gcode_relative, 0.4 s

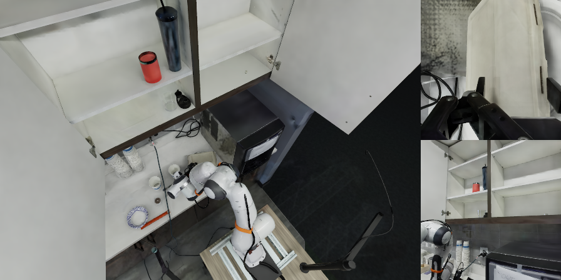R 619 5 82, 44 -80 -40, -47 18 -87, 70. Camera -36 291 1530, 47 -30 -83, -53 -85 0

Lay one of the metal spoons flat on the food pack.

G91 G1 X-16.2 Y38.9 Z15.0 A4.7 B-2.5 C-4.9 S32.1
